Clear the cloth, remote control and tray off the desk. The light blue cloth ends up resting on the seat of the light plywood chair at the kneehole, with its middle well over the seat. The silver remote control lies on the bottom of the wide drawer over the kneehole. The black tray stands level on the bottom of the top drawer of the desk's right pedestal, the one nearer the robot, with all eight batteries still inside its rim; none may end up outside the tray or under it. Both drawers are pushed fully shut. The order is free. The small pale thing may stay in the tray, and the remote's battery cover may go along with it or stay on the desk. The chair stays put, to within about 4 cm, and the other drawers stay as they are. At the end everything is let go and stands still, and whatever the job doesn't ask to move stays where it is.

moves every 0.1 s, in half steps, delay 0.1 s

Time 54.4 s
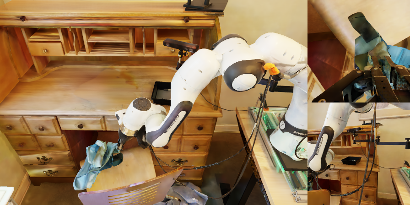C540 R453720424462591516482510402014e564589404

R499564509496498501490
R503566508496498499490
R508566506
R514564510497500499490
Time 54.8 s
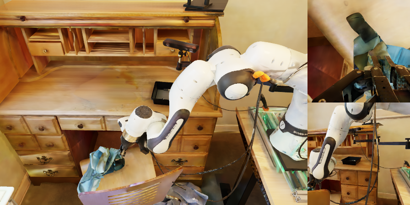C540 R455734426461591514483508402014e562600408

R519562506498500494490
R524560503497500492490
R533562504497500491490
R542566505499500490490
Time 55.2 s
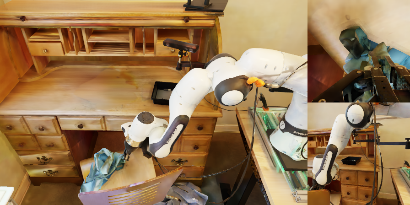C540 R459745428465593513484508402014e562609410

R541564503499500490490
R537554502499500490490
R537548504499500490490
R539552504498500488490
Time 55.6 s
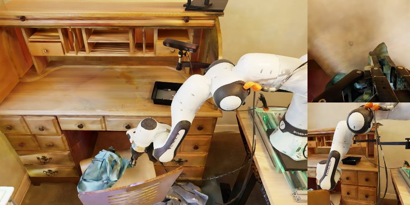C540 R469758429472595513484509402014e563615411

R541554503498502488490
R540554501500502487490
R539546502500500487490
R532538500499500490490
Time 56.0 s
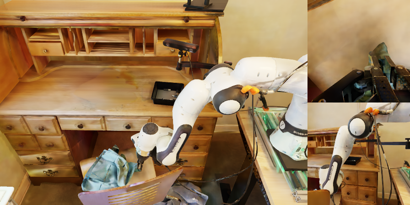C540 R478768430481597513485510402014e564620412

R524530503499502492490
R513518500
R510516499499500496490
R512516498498500494490
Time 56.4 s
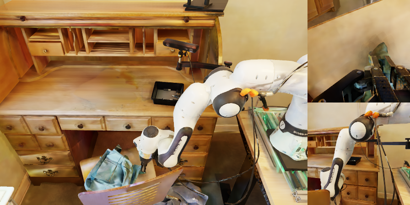C540 R483774430486598513485511402014e564624412

R516518499498500494490
R510514499499500496490
R508512499
R510512499499502496490
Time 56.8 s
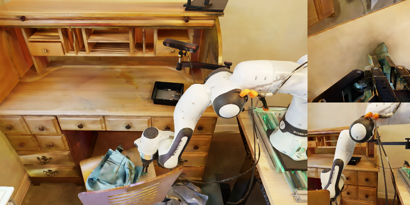C540 R486776430489599512486511402014e565625412

R510514499
R508512499501502496490
R504508499499500498540
R502506499499500498540
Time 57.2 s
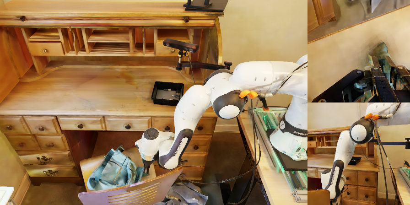C540 R487778430491599513485511402014e565626412

R500504500500500500540
R499502498500500500538
R499502498500500500529
R500502500500500500520
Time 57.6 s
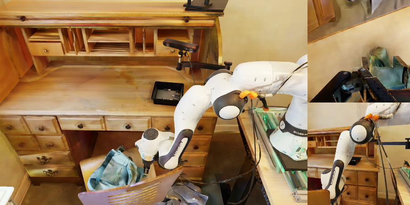C540 R488778430491599513486511402045e565626412

R500502500500500500512
hold
hold
hold
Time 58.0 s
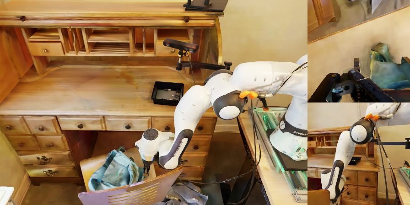C540 R488778430491599513486511402061e565627412

hold
hold
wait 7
R505456496503490495500
R509410495505480490500
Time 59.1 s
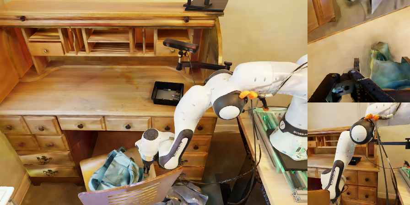C540 R488778430491599513487512401061e565624412

R519378494508476485500
R525384494509472484500
R530412496510470486500
R531424498510468486500
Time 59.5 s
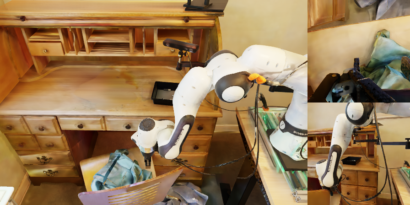C540 R490756429498599517508517402061e562603409

R528426501511468484500
R527426499511468484500
R530430501509468484500
R534434501509470484500
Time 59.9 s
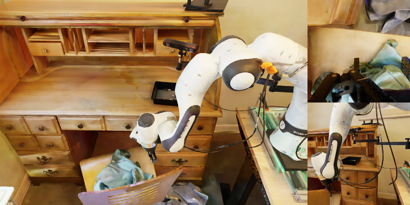C540 R495741428504597525534522409061e564588406

R540440508510470486496
R543444509510468486500
R554456511510468486500
R558462516510470486500
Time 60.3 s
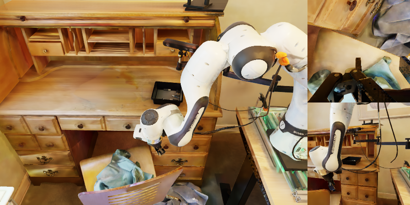C540 R502729430508594533557523421057e568576402

R564476521510472486500
R564482521508474487500
R565488523507476489500
R565490523507476489500
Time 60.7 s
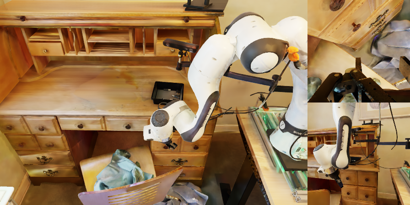C540 R515724434510591541575520437057e571569399

R566492522507474489500
R564492521507474489500
R565490523508476491500
R565488523508476491500
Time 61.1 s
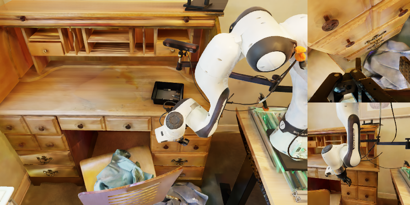C540 R528723439509587548587516454057e573565396

R562490521507476489500
R564490521507476489500
R563490523507476489500
R565490523508476491500
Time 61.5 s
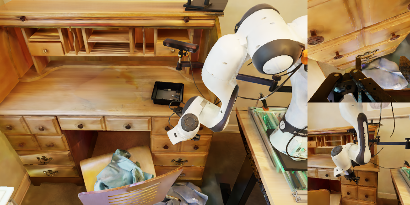C540 R541722444507584554595510472057e575563390

R562490521508476491500
R562492521507476489500
R560500528506480492500
R554506537504482492500
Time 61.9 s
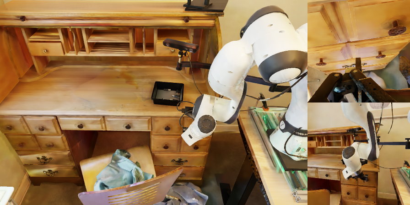C540 R554720449504580560599503490057e577565383

R541516541503488495500
R525520536
R512518530
R508510516
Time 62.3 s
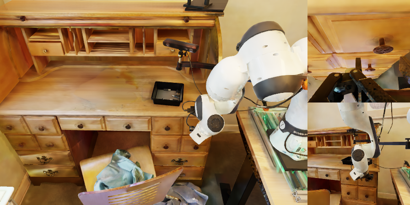C540 R561724456502579562600500497057e574574377

R504508513
R504508511
R508512516
R507510515
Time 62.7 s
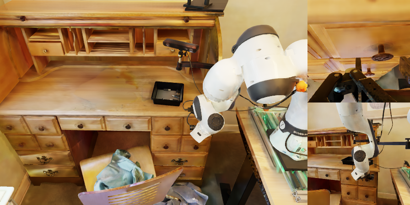C540 R563726460502579561600500497057e572577379

R504508511
R505508509
R505508509
R505508509
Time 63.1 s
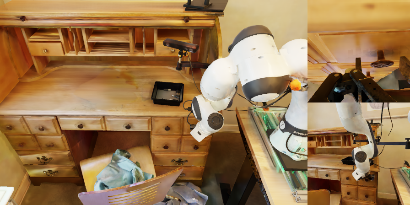C540 R563728462502579561600500497057e570578383

R502504506500500500460
R502500499500500500460
R501500497500500500460
R501498497500500500460
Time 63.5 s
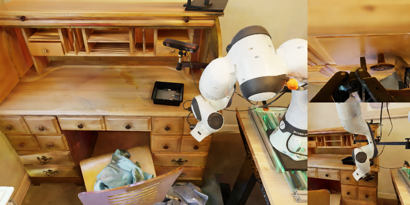C540 R564728463502579561600500497041e569579384

R502498499500500500464
R502498499500500500467
R502498499500500500467
R502498474500500500467
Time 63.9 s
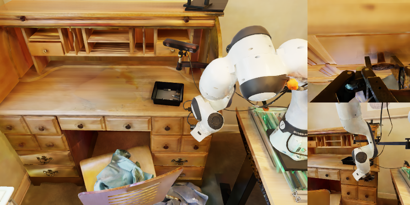C540 R564728463502579561600500497033e570579383

R500498449
R501498426
R501498420496500501490
R501498426
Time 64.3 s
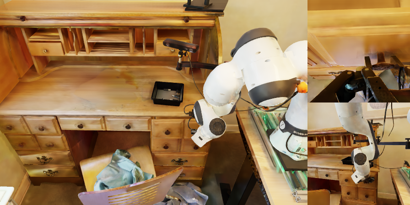C540 R563728453501579561600500498033e572577377

R501498432494502500490
R501498432496502499490
R499498429494502500490
R501498428
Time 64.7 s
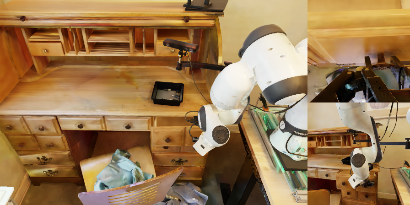C540 R563729439501581559600500498033e576573372

R499498429494500500490
R499498429
R499498429494500500490
R499498429
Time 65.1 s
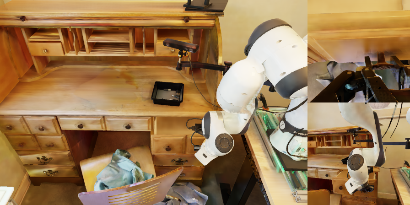C540 R563729425501583556600500498033e580568371

R499498429496500499490
R499498427496500499490
R501498426493500498490
R499498433493502498490
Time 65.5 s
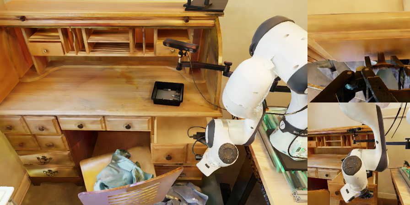C540 R562729411501585553600500498033e582564370

R501498445
R501498458
R501496477
R501496478498500501490
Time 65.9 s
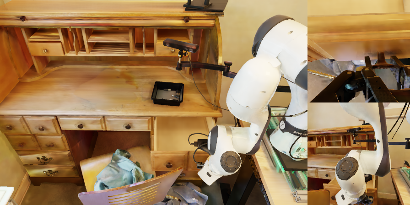C540 R562729401501586552600500497033e584562370

R501498478
R501498472
R499496473497500499490
R501496478
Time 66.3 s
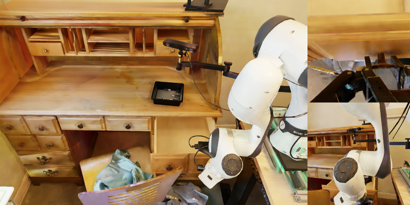C540 R562729397501586551600500498033e584562369

R501498483
R501498483
R501498483498500501490
R500498487498500501520
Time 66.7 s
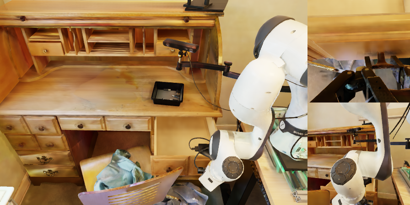C540 R562729394501586551600500498033e585562369

R500498494498500501520
R500498494498500501520
R501498497498502501514
R500498500499502498505
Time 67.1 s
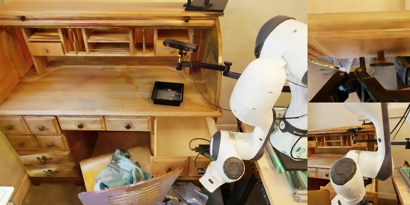C540 R562729393501587550600500498050e585561369

hold
hold
hold
hold
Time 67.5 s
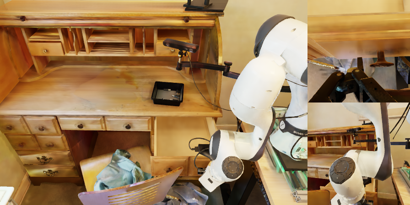C540 R562728393502587550600500497053e586559371

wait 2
R500456487
R498410475
R497376480
R497382492499502496500
R485408518496504495500
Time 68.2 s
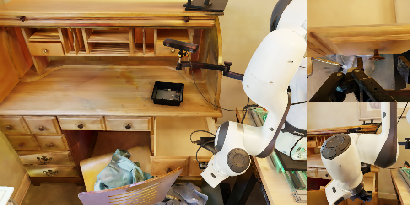C540 R561710389501587550600500497053e595546378

R468416532496504493500
R463448546496504495500
R463474548
R462496551499502496500
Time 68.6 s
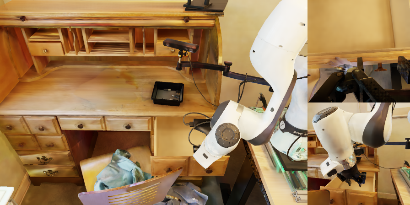C540 R554695396506588548600497494053e604537389

R456496551
R454494551497502497500
R458496550
R458496552497502497500
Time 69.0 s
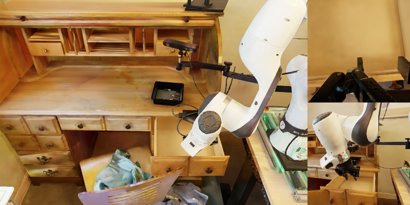C540 R545694407508588547600494493053e601538392

R456496553
R456494551499502496500
R458494550
R458494550499502496500
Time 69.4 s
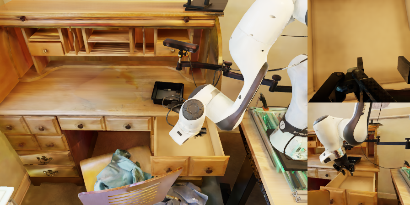C540 R537692418511588546599492491053e597539396

R456496553
R457496554497502497500
R456496553
R456494553497502497500
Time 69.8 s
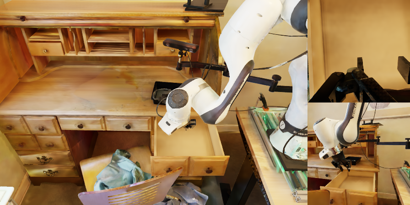C540 R528691429513589544599491490053e593542399

R456494553499502496500
R458494552499502496500
R456494551499502496500
R458494550
